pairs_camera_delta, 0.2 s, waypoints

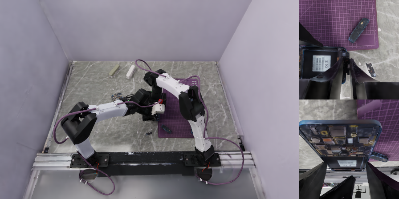R 30 63 1002, -5 67 74, 99 12 -4, 71. L 33 107 948, 77 39 50, -8 85 -53, 14. Camera 954, 3 -52 -85

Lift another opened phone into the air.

R: position x=+0 y=+1 z=+3 rotation rx=-0.4 ry=+0.1 rz=-0.2 grip=-41 | L: position x=+0 y=+0 z=+0 rotation rx=+0.1 ry=+0.1 rz=+0.0 grip=-14
